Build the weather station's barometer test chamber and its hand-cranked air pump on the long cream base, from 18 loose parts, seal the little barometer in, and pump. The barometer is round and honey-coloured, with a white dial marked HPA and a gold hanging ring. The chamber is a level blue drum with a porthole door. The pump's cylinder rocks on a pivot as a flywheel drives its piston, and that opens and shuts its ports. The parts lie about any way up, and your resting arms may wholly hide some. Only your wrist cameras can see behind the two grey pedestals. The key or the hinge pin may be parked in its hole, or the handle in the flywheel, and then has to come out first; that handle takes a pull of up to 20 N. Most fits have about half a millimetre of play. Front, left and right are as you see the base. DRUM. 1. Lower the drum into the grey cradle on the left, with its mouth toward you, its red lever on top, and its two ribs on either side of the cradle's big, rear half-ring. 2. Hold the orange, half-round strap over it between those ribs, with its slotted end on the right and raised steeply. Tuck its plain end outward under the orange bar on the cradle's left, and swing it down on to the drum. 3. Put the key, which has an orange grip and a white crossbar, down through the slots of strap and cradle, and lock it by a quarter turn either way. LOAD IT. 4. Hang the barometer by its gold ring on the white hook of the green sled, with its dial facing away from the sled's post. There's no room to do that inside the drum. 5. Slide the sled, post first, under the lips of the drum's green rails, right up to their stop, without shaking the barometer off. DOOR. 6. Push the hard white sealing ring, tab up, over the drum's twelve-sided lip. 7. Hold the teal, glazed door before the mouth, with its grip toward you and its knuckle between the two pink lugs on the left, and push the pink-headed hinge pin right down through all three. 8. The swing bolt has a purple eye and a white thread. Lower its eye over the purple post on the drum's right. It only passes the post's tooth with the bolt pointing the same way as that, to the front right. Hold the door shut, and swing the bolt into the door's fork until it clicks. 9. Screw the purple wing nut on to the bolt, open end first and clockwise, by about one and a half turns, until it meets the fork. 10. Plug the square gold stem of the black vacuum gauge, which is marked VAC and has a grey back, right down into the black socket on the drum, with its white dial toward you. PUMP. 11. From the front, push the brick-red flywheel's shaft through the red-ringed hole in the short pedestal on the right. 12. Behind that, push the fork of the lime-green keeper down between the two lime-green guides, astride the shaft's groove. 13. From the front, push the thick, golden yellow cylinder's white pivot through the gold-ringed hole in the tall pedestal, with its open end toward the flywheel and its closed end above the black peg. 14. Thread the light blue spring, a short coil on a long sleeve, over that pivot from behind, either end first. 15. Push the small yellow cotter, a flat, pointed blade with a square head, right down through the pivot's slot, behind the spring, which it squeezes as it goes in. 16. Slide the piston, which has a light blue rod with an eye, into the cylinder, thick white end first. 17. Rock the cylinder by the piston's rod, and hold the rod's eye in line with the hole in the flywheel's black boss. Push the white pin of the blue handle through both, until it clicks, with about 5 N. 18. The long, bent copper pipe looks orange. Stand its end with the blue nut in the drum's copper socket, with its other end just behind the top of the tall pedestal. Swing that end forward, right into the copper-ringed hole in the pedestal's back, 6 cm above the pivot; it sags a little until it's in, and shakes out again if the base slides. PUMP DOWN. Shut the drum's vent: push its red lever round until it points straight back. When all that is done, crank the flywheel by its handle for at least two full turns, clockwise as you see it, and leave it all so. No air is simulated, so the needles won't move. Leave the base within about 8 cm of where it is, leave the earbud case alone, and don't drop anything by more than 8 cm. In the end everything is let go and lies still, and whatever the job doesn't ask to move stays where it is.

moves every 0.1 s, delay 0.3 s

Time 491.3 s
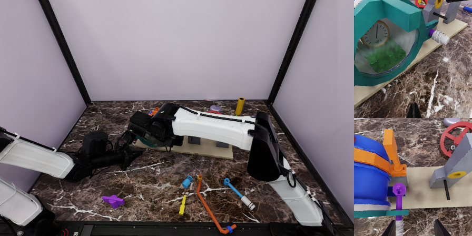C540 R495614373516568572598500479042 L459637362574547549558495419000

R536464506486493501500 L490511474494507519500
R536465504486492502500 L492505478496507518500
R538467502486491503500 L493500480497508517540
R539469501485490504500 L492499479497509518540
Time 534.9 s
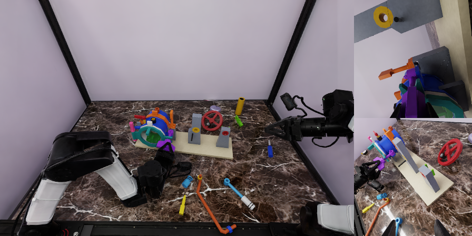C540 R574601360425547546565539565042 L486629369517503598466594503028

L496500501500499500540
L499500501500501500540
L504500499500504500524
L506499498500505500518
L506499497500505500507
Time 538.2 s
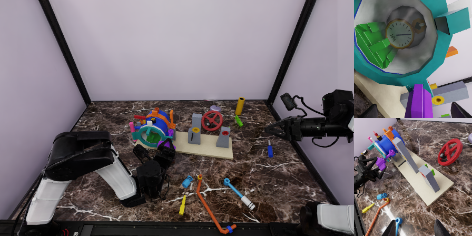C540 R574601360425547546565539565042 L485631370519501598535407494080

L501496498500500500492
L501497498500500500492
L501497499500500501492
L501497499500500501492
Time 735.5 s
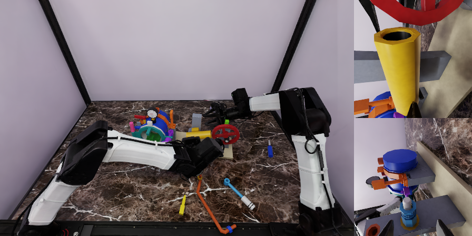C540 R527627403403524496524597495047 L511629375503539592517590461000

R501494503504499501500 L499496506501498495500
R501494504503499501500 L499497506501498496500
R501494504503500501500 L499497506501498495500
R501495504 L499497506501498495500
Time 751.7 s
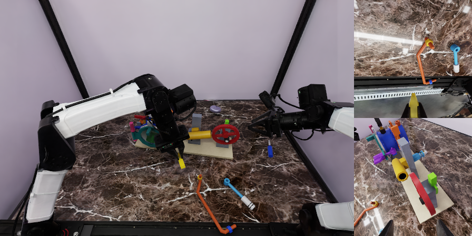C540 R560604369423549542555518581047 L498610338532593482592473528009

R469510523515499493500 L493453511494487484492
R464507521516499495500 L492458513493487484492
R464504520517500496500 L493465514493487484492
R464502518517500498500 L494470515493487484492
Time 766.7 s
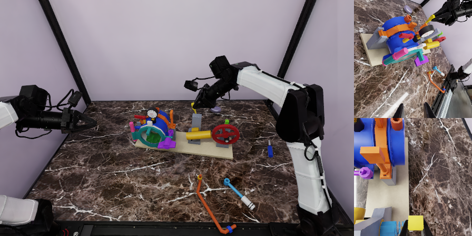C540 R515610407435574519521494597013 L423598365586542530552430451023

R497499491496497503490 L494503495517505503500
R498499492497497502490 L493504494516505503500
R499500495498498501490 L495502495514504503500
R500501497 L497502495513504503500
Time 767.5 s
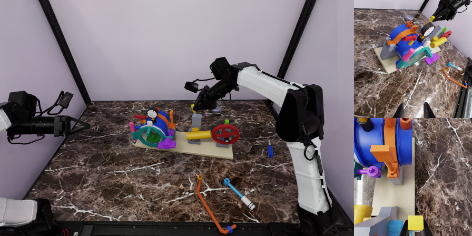C540 R514611404433573514518497598013 L417599364583540538555452432023

L503502496504503499500
L503502497502502498500
L503502497501502498500
L503502497501501497500
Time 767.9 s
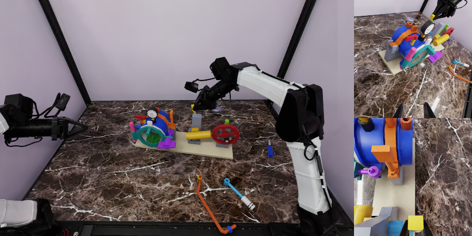C540 R514611404433573514518497598013 L416600364583540540555459427023

L502502498
hold
hold
hold
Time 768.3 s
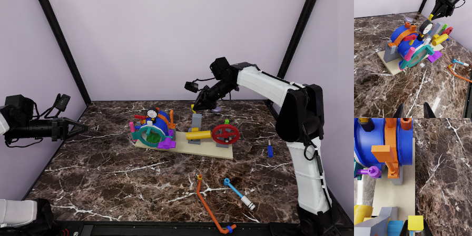C540 R514611404433573514518497598013 L416601363584538539554459426023

hold
hold
hold
R501501502500501501490
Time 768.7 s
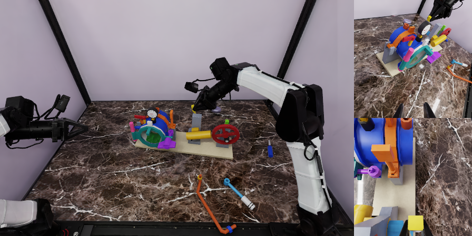C540 R514611404433573514518498598013 L416600363584537540553460425023

R502502503
R503503503
R503501503500501502490
R501500502
R500497501
R498494501
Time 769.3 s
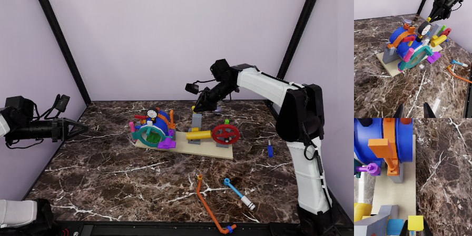C540 R515613404434574513518499598013 L416600363584537540553460425023

R498492501
R498492500
R498492501
R498492501
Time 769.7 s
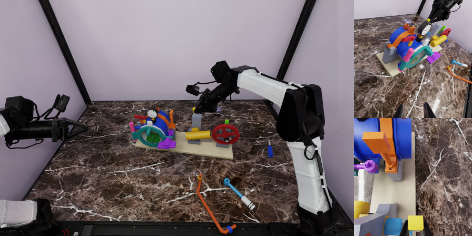C540 R516615404434574513519500598013 L416600363584537540553459426023

R499492500
R499493500
R499493500
R499494500
R499494500
R499494500
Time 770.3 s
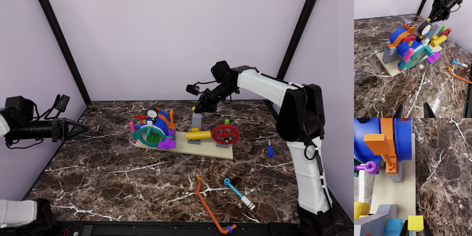C540 R516614404433573513518500598013 L416600363584537540553459426023

R499494500
R500495500
R500495500
R500496500
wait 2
R501502499
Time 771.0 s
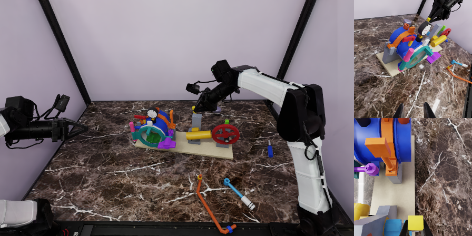C540 R515613405432572514519498598013 L416600363584537540553459426023

R501502499
R501502499
R501502499
R501502499
R501502499
R501502499
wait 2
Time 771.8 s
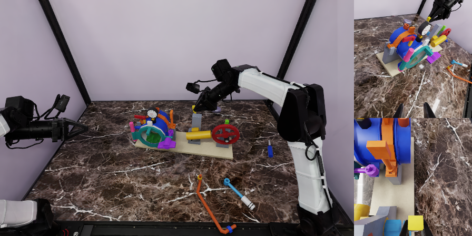C540 R515612404432572514519498598013 L416600363584537540553459426023

hold
hold
hold
R500501500
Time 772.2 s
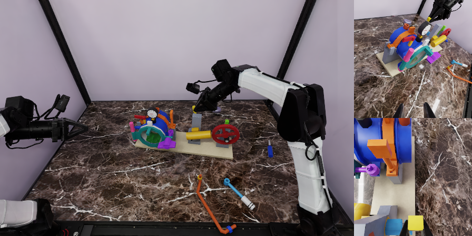C540 R515613404432572514519499598013 L416600363584537540553459426023

R499502500
R499502500
R499502500
hold
R499502500
hold
R499502500
R500502500
R500502501
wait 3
R499501499500499500490
R498501498
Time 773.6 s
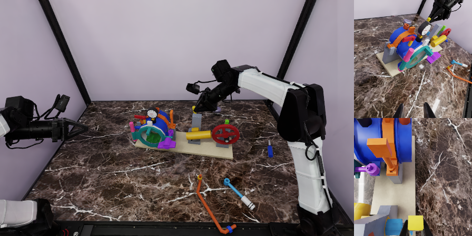C540 R515613404432572514519499598013 L416600363584537540553459426023

R498501498
R499501499
hold
hold
R501502500
R502503500
R502503500
R501503500
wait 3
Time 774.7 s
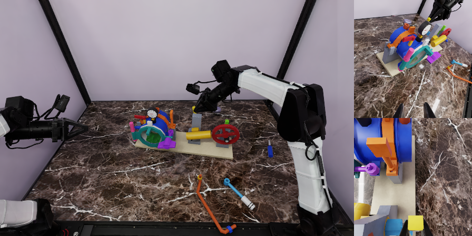C540 R515613404432572513519499598013 L416600363584537540553459426023

R500503500
R501506500
R501505500
R500504500
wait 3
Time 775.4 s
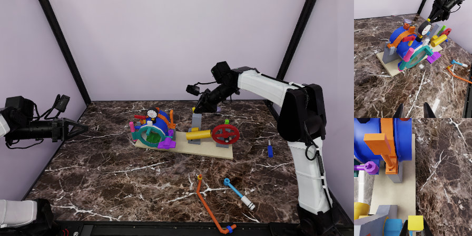C540 R516615404432572513518499598013 L416600363584537540553459426023

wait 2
R500501500
R500502501500500502490
R501504501
R501505501
R502507501499501501490
R502509502
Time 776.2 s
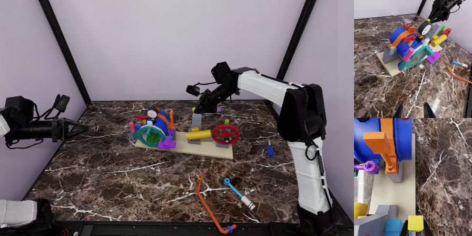C540 R516615404431572513518499598013 L416600363584537540553459426023

R503510502
R503511502
R503513502
R503514502498502498490
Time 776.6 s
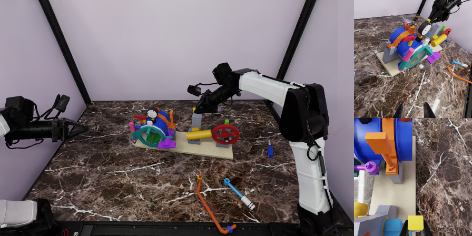C540 R516615404430570513518499598013 L416600363584537540553459426023

R503516502498502497490
R503517502498502497490
R503518502498502497490
R504519502498502497490
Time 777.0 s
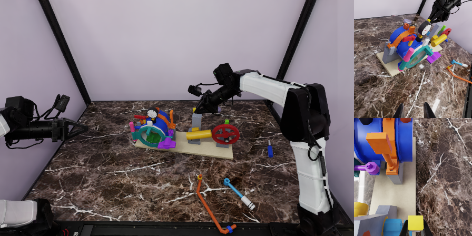C540 R516615404429569513517500598013 L416600363584537540553459426023

R504520501498502496490
R505522500497502496490
R505521500497502495490
R506521501497503494490
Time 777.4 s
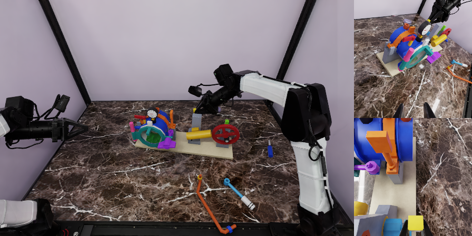C540 R516616404429569513517500598013 L416600363584537540553459426023

R506518500497502495490
R506519500496502494490
R507520500496503494490
R507522500495503494490
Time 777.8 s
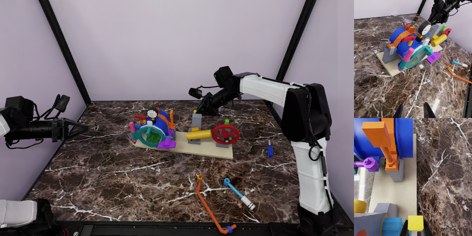C540 R517618404429569513518500598013 L416600363584537540553459426023

R508523499495503494490
R507522499495503494490
R507522499495502494490
R506519499495502494490
R506519499495502494490
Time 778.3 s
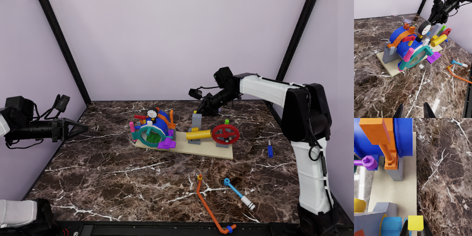C540 R517620404430570513518500598013 L416600363584537540553459426023

R506519499495502494490
R506519499495502494490
R506518499495502495490
R505515499496502495490
R504510499497502497490
R504509499497501497490
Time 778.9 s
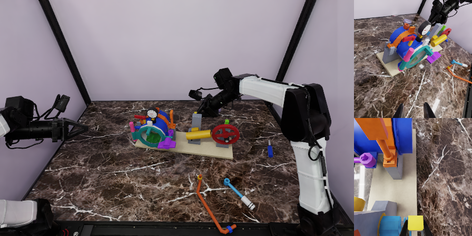C540 R518622403431571512519502598013 L416600363584537540553459426023

R504509499497501497490
R503509499498501497490
R503509499498501498490
R503508499
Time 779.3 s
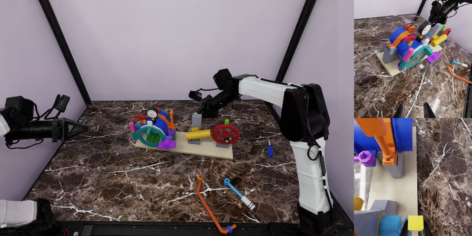C540 R518622403431572511519502598013 L416600363584537540553459426023

R503508499
R503508499
R503508499
R503508499
R503507499
R503508499
R503508499
R503507499
R503507499
R502506499
R501504499499500499490
R501502500
R500501500500500500490
R500501500500500500526
R501501500500500500526
R500501500500500500523
R495493497500498503500
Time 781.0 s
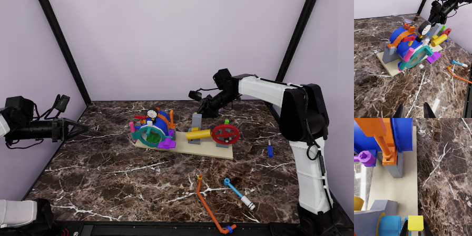C540 R518622403432572511519502598015 L416600363584537540553459426023

R495493497500498503500
R496493498
R497493498
R502489495499499502500
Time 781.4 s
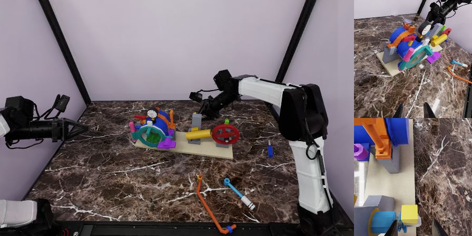C540 R520624404434574512521502598038 L416600363584537540553459426023

R506485492498498502500
R510480493
R512475492500498502500
R513469495502498503500
R510458504508498505500
R505457508511498506500
R500455510512498507500
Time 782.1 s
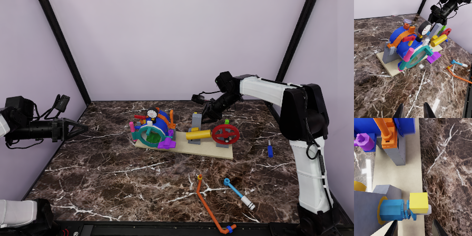C540 R524626400437577505521511597038 L416600363584537540553459426023

R495454510513498508500
R493454511514498508500
R492454512514498509500
R493454512514498509500
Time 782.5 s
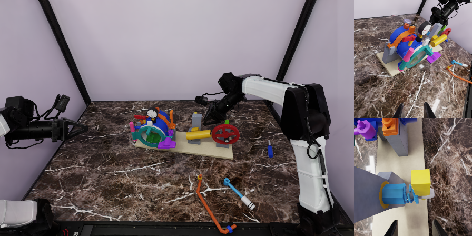C540 R527627399438578503521514597038 L416600363584537540553459426023

R493456511513499508500
R494464509511499507500
R495478506507499505500
R497495504502499503500
